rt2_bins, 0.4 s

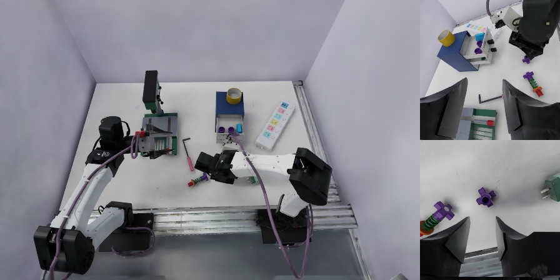R 167 -75 70, 49 -12 -87, -26 -97 -1, 39. L 225 120 256, 18 -97 -14, -90 -11 -41, 55. Camera -184 -2 954, 51 -2 -86, -3 -100 1

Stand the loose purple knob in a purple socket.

0 129 129 129 128 128 128 140 128 128 128 128 128 128 90
